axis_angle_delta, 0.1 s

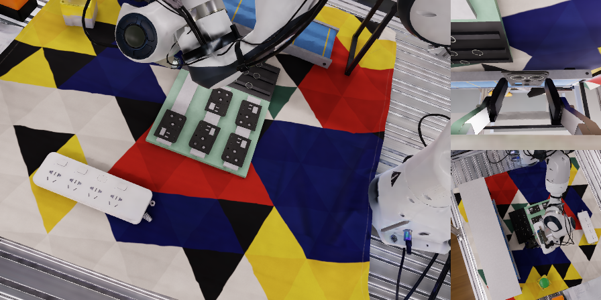R 584 -198 80, 1 -74 -67, 100 0 2, 50. Camera 399 423 743, -1 -49 -87, -94 -30 18

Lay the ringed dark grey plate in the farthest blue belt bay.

position: 5.4 -6.6 -0.1; rotation: -0.15 0.93 0.33 1.3; gripper: 4.6
